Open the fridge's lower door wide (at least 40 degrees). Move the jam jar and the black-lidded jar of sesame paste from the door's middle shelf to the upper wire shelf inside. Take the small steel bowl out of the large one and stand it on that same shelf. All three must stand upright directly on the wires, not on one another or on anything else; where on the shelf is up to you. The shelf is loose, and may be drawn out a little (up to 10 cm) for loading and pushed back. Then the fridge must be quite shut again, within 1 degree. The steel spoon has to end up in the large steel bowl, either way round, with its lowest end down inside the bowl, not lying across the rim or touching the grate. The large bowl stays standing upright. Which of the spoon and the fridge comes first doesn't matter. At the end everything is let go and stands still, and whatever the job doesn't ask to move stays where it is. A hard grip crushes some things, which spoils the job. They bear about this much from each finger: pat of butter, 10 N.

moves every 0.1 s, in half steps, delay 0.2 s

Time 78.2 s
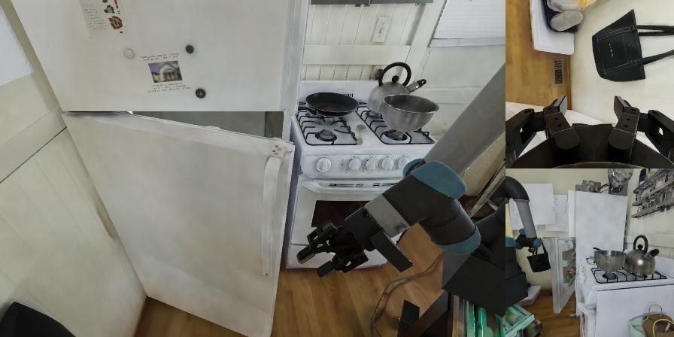C536 R532618327427568488431428506061

R614454739446640503489
R616454741446640501491
R618456741446640503490
R620458740448640503492
R622464740450640505490
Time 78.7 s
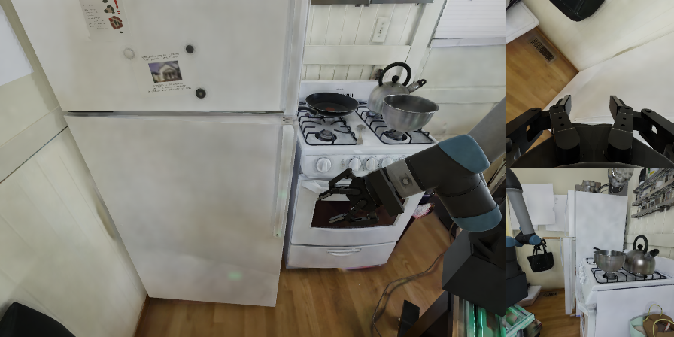C536 R548611363430569521459438567050

R624468738453638508492
R626474738457636512490
R628480735462634515492
R629488731468630520492
R629496725473626522494
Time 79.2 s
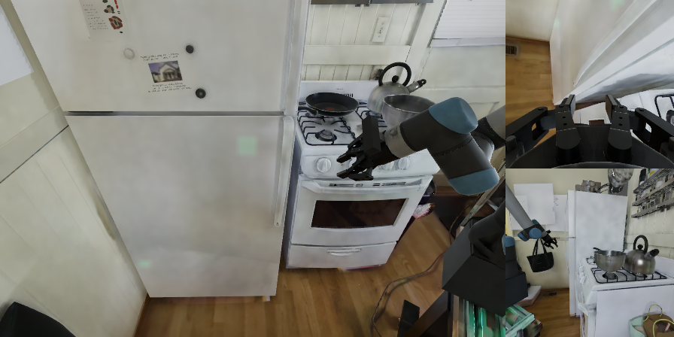C536 R566606399454576545520459589040

R628506719479622525494
R627514715485618526500
R629522711492616527495
R630530709498614529495
R632536707502612530495
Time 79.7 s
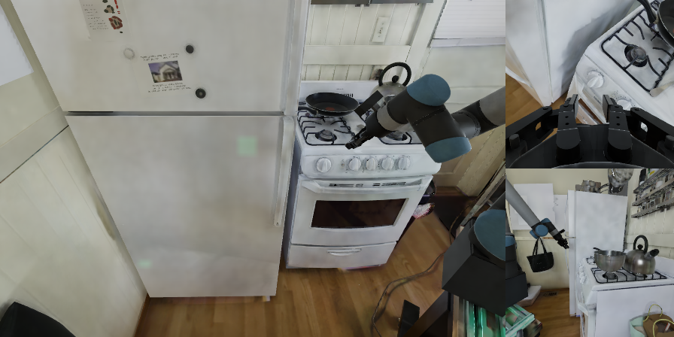C536 R585606433479579557576476561033

R632540707506612529500
R629542701508608529495
R627544695510604527500
R609538665507588523500
R591534637507574519500
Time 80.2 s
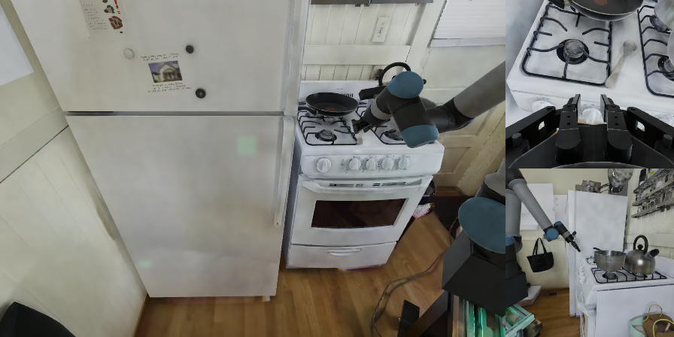C536 R604611463503578563599490508027

R563524595504550514500
R540516559503532508500
R523510533503518504500
R512506517500510502500
R507504509
